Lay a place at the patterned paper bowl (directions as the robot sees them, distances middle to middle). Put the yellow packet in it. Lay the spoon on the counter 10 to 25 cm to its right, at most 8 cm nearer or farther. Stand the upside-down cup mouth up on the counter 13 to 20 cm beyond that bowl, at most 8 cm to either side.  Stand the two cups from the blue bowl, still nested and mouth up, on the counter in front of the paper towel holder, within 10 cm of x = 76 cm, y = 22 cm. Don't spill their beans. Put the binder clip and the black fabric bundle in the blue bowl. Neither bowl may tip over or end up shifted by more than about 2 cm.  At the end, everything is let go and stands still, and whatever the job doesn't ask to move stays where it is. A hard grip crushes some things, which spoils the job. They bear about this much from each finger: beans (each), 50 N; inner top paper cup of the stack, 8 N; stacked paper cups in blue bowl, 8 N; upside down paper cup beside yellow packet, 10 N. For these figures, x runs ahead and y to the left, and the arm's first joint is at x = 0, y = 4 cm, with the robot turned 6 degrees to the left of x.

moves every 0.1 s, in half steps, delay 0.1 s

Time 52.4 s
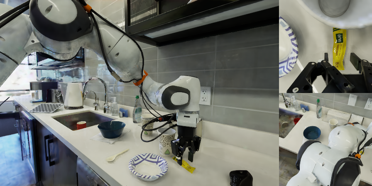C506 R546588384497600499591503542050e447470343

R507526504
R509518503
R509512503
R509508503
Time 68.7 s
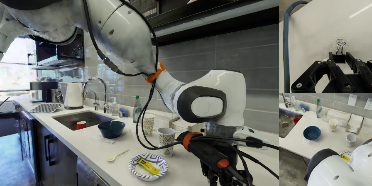C506 R555584338501600501471500596031e450462324

R488440492
R487460490
R488470489
R491476495
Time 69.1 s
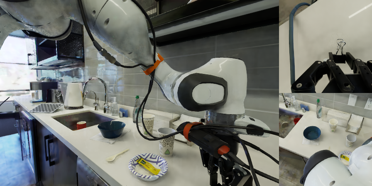C506 R554578338501600501470500596031e447460323

R493480499
R496488502
R499496501
hold
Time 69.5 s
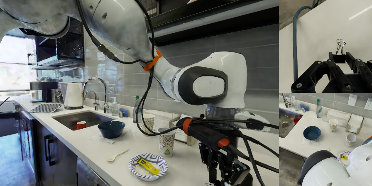C506 R553575337500600500470500595031e446459322

hold
R501504499
R501504499
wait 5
R488502516
R474500533
R456496555
R441492571501498499490
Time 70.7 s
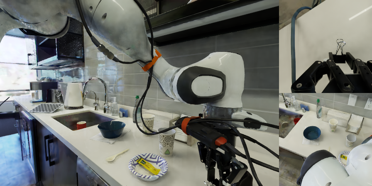C506 R552575339499600499470501595031e445459323

R430488577
R427482577503496497490
R427480574504496496490
R428480573504496496490
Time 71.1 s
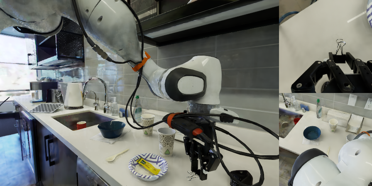C506 R544575351498600498469501595031e441457325

R428482573504498496490
R428482573504498496490
R430484571506498494490
R430484571506498494490
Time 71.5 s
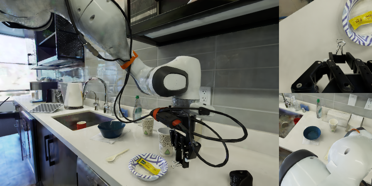C506 R534573362497600498467501594031e436454325

R430484571506498494490
R430484571504498496490
R431482572504496496490
R432484571504496496490
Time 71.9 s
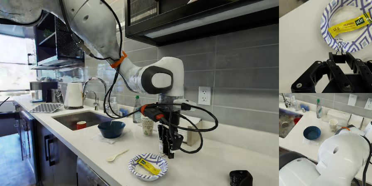C506 R525572373498600498466501594031e432452325

R432484571504498496490
R432484571504498496490
R432484571504498496490
R434484570504498496490
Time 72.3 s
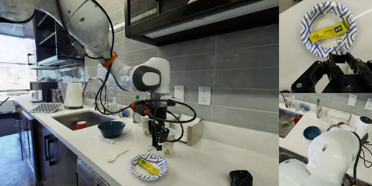C506 R515571385498600498464501593031e428451326

R434484570504498496490
R432484568504498496490
R432484568504496496490
R432484568
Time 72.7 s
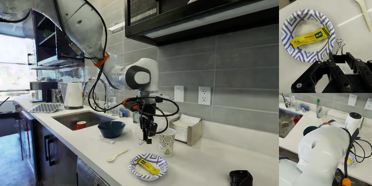C506 R506569396499600498463501593031e426451327

R434484570
R435482568
R437482569503498497490
R440482572
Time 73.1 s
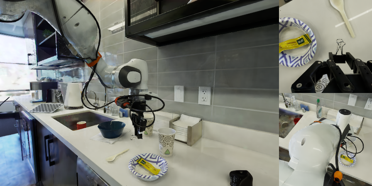C506 R496568407499600499462501592031e423450329

R440482575501496499490
R441484576
R441488576
R443494578500498500490
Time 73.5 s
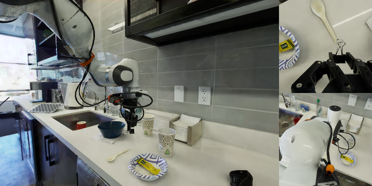C506 R486566417500600500460500592031e421451331

R444498579
R445502581500496500490
R445502581
R447502582
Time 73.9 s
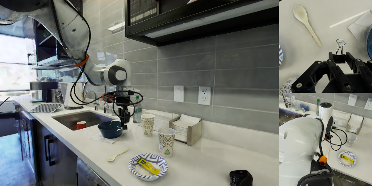C506 R477566428500600500459500591031e420452334

R445504583
R445504583499498501490
R444506585
R444508585499496501490
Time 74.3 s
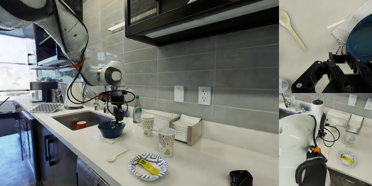C506 R468566439500600501458500591031e419454339

R444510585
R444510585
R445516583
R445522583499498501490
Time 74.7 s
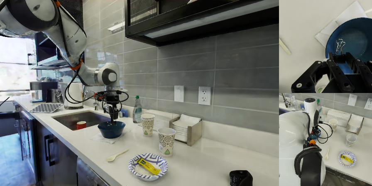C506 R458567450500600501456500590031e419457345

R458544570
R469560556
R484554540
R494552530
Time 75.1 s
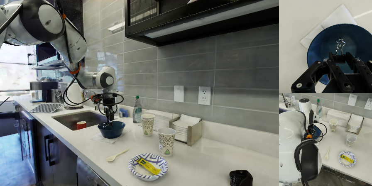C506 R451573458500600499455501589031e418462352

R501546525
R501542523
R500536520
R500524520
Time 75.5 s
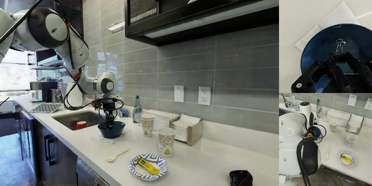C506 R451580459500600498455502589031e419465356

R499520518
R499518518
R500518517
R500522517
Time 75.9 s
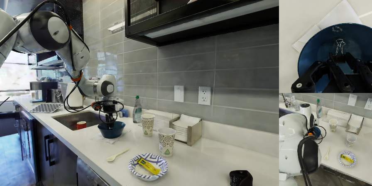C506 R451583459500600498455502589031e420466357

R499522516
R499522516
R499516516
R499510516
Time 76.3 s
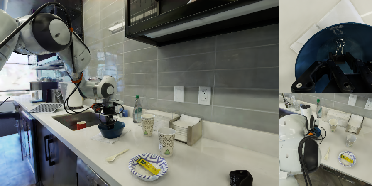C506 R451586459500600498455502589031e420467358

R499504516504500498514
R499502516504500498514
R497502511503500500514
R497502509503500500508
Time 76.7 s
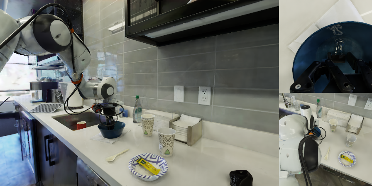C506 R451587460500600499455501589041e420468358

R500502506
hold
hold
hold
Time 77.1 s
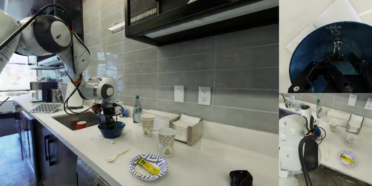C506 R451587461500600500455500589045e420468359

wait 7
R499478499
R499458499
R500432497
R498412490
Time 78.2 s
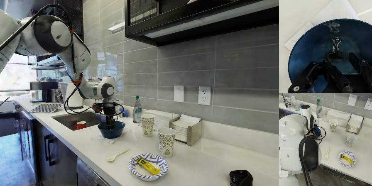C506 R451585463501600501455499589045e420467358

R503404467496494502500
R507404449496492502500
R514424425496484502500
R517446406496478502500
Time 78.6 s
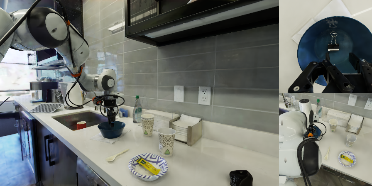C506 R453573462501600502455499589045e420464354

R518468388494476503500
R517482378494474503500
R515492377496474502500
R514496381499474501500
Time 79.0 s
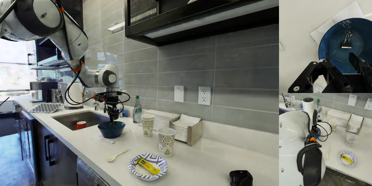C506 R459569451501600500447500585045e420458347

R513500385501474501500
R514504386501472501500
R516506388501474501500
R517508389501474501500
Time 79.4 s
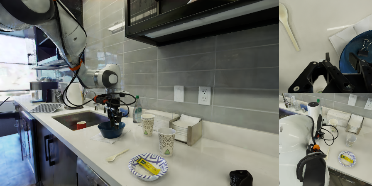C506 R463570438501600499438501578045e419454339

R517510392501474501500
R517512392504474501500
R519514393504476501500
R516514396504476501500
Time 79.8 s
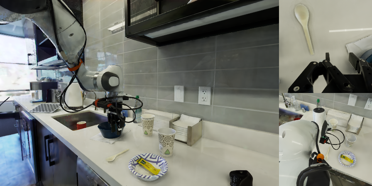C506 R468574425501600498430502571045e419451333

R505506419504482501500
R501504429504484501500
R500502436504484501500
R501502441504486501500
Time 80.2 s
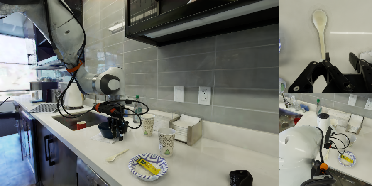C506 R471576415501600498424502566045e418449329

R503500445504486501500
R498496456504490501500
R496496460504490501500
R495496465504492501500
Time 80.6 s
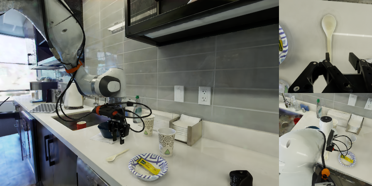C506 R473578410501600498422502562045e418449327

R496496463504492501500
R499496463503492503500
R499496463503492503500
R499496463504492501500
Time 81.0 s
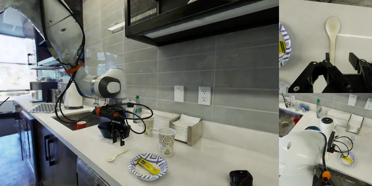C506 R474579407501600498420502560045e418448326

R495494470504492501500
R492492473504494501500
R490490479504496501500
R491490480504496501500
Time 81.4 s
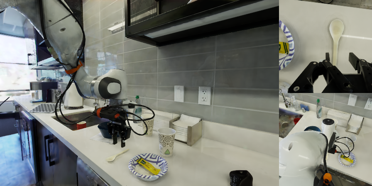C506 R475579405501600498419502559045e418448325

R491490480504496501500
R492490482504496501500
R491492483
R490494490
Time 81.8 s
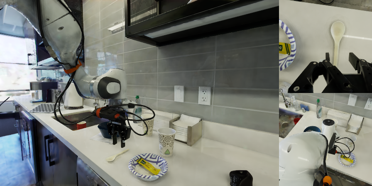C506 R475579403501600498419502558045e417448324

R491496497
R494498503
R497502506
R499502507
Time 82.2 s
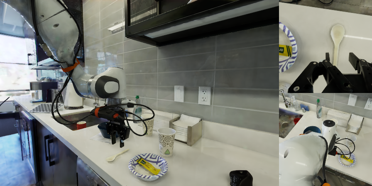C506 R474578402500600500418500558045e416447322

R500504506
R502504504
R503504503
R503504503
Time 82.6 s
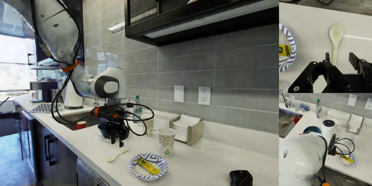C506 R473578402500600500418500558045e416447322

R503504503
R503504503
R503504503
R503504503
R503502503
R503500503
R503498503
R503498503
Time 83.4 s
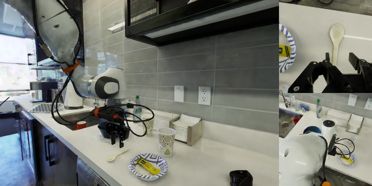C506 R473578402500600500418500558045e416447322

R503498503
hold
hold
hold
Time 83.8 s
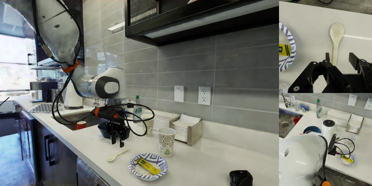C506 R474578403500600500418500558045e416447322

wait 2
R497516497500502500500
R497534497500504500500
R497554497
R497570497500506500500
R496568496
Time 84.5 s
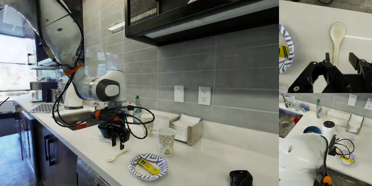C506 R474582403500600500418500558045e418448325

R496560496
R496538496
R496518496
R496504496501504499460
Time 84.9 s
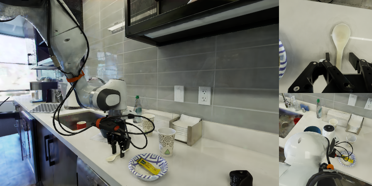C506 R474591403499600499419500558045e421450330

R496500496501504499460
R496500496501504499460
R493502493501504499468
R491504492500504500478
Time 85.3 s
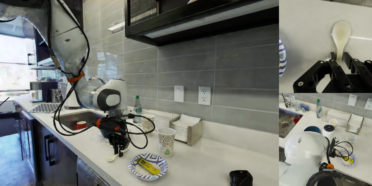C506 R474590404500600499419500558018e421450330

R490504490500504500488
R490504490500504500489
R490504490500504500489
R490504490500504500489
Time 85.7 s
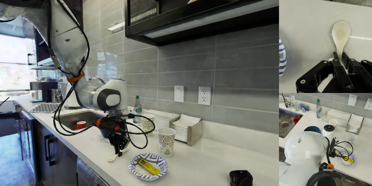C506 R474590404500600499419500559011e421450330

R490504490
R490504490
R490504490
R491504492
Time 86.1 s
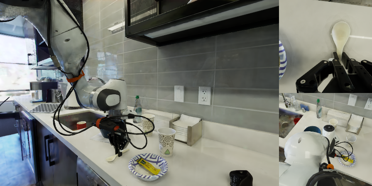C506 R474590403500600500420500560011e421450330

R491484492
R493466493
R496440496
R499414499
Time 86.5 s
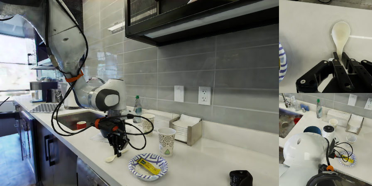C506 R473590402500600500420500560011e420450328

R500404503
R503404503
R504426504
R504448504
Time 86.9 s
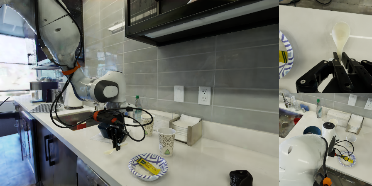C506 R472581402500600500420500560011e417447323

R506466506
R506476506
R506478506
R507478507
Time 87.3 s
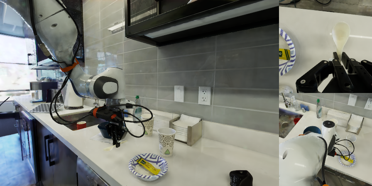C506 R472578402500600500420499560011e415447321

R507478507
R509482505
R506490503
R506496500
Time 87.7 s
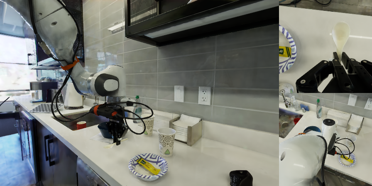C506 R473575403499600500420499560011e415446321

hold
hold
hold
hold
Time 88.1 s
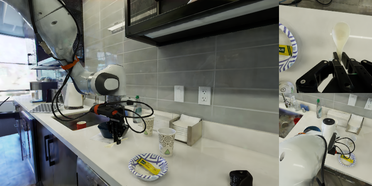C506 R473575403500600500420500560011e415446320

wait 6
R517502485
R532500472500502500490
R551498455500504500490
R562496443500504500490
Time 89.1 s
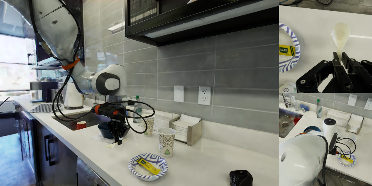C506 R475575401500600499421501561011e415446320

R568494437
R568492437501500501490
R565488438501500501490
R565486440501500501490
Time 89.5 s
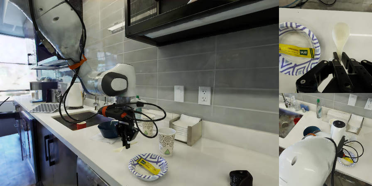C506 R486575392500600499424501565011e417446319

R564484442503500500490
R565484443
R566486442501500501490
R566486442
